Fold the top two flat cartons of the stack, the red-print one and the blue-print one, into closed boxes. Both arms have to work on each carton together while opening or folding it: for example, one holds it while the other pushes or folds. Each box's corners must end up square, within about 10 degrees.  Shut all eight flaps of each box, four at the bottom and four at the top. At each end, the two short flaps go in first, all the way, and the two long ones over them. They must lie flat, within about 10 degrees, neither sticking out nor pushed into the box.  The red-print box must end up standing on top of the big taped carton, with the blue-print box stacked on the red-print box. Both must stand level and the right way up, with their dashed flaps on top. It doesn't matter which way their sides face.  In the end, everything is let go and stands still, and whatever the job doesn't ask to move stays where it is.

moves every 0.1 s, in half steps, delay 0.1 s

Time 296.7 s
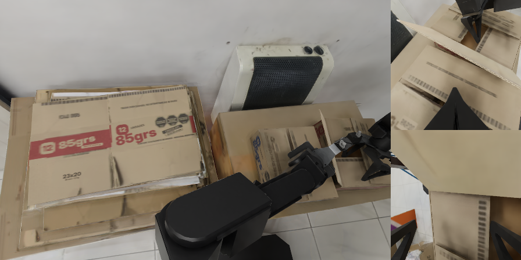C567 R649660290476584451500551586098e675568270 L610649296563564544557500418000e513590248

hold
R505504507501492496500
R508508513501486490500
R502524512499492492500
R478536495492494499500
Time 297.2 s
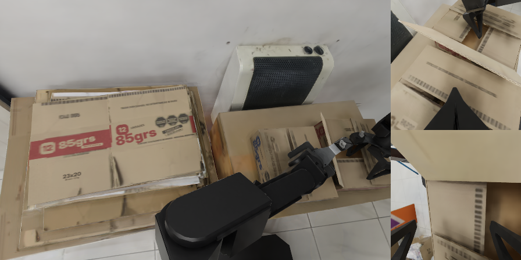C567 R653660292482585450499550586098e674569271 L610649296563564544557500418000e513590248

R478536483492500499500
R486526482494502497500
R498508482494496497500
R498506484
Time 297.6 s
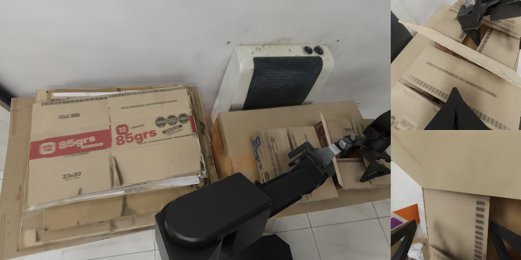C567 R651664289481582446498554584098e668573271 L610649296563564544557500418000e513590248

R493498489
R499490492
R506482501
R503480504
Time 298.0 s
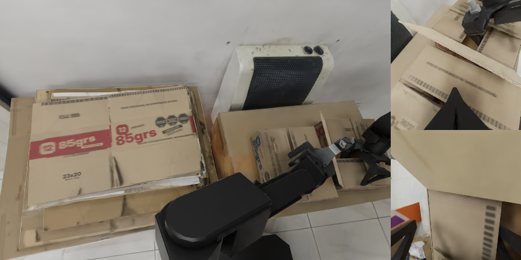C567 R650664287482581445497556583098e669572271 L610649296563564544557500418000e513590248

R502484500
R500486498e519494496
R500490498e517500494
R496496499
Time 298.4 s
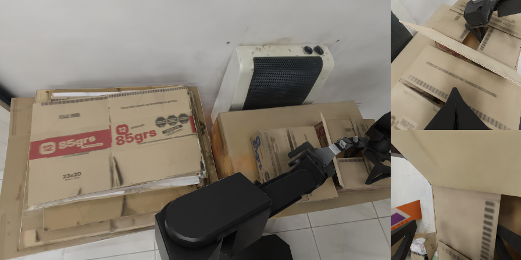C567 R651660287484582445497555583098e671569271 L610649296563564544557500418000e513590248

R496504497
R494504497
R494504497
R495506495
R495504495
R495504495
R497504496
R497504496
